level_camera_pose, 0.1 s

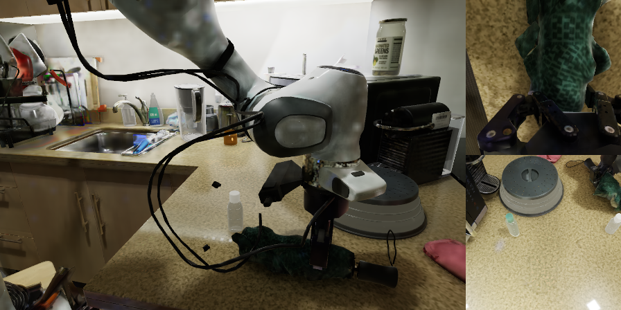R 146 370 430, -3 100 -1, 34 2 94, 55. Camera 392, -1 33 94, 100 3 0
R537593358497600499534502594055

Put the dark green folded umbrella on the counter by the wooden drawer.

R538594357500600500534501594016
